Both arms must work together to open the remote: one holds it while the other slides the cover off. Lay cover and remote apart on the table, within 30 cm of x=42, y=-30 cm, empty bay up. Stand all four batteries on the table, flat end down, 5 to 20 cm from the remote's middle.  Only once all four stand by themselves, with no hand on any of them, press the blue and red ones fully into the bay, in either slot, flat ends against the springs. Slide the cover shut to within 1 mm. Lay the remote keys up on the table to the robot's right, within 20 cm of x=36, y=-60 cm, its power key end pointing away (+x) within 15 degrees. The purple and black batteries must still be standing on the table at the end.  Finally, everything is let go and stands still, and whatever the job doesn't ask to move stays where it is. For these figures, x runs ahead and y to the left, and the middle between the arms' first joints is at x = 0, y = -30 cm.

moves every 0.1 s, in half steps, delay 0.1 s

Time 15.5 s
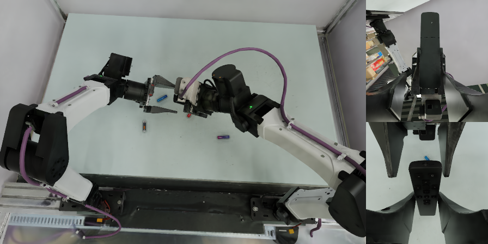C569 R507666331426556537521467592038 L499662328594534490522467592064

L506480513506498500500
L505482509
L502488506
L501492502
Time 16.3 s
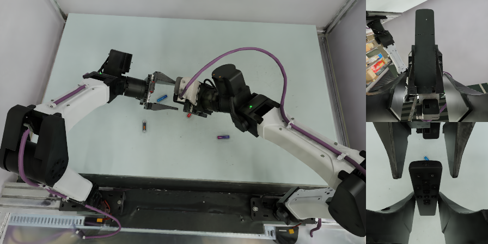C569 R507666331426555537521467592038 L500660330594534491521465591064

L500500500500500500460
L500500500500500500460
L500500500502500499463
L500500500502500499463
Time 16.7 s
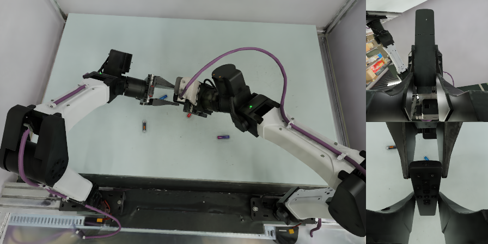C569 R507666331426555537521467592038 L500660330594534491521465591038

L500500500502500499463
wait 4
R500500500500500500527
R500500500498500501527
R500500500498500501526
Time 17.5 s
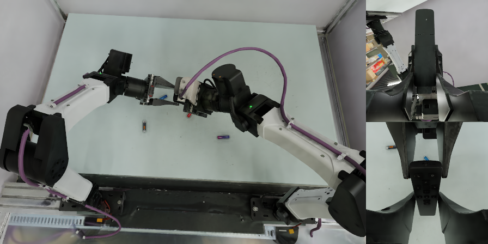C569 R507666331426555537521467592061 L500660330594534492521464591038

hold
R499506496 L499502496
R501506496 L499504496
R501506496 L499504496
R501504496 L499504496
R501504496 L499504496
R519496486 L499504496
R537488478496500499500 L499502498
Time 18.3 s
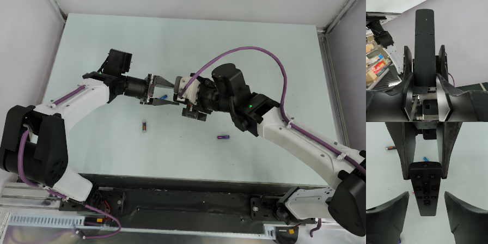C569 R506666331425555537521467592063 L500659330594534492521464591038

R569484467479512498500 L503512495516506506490
R601476462464526498500 L506520492533510511490
R587484468466524498500 L510534485560516518490
R555492473475516499500 L512540484580520524490
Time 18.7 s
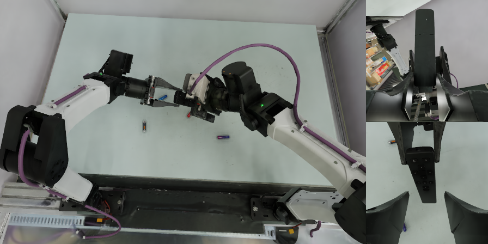C569 R517663328429560538529476593063 L501662328592538492525456586038

R518496478485506500500 L513540486595524526490
R508496483492502500500 L511542488605526525490
R505492490 L510548491608528526490
R504488493 L512550497612528525490
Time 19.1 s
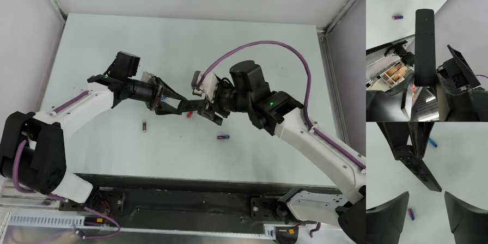C569 R519664326431563535531482593063 L503667324587549499541428556038

R503486495 L513546502614528527490
R501484498 L512540507618528526490
R521490500480522504500 L514534511618528526490
R540500501457542504500 L515532514618526526490
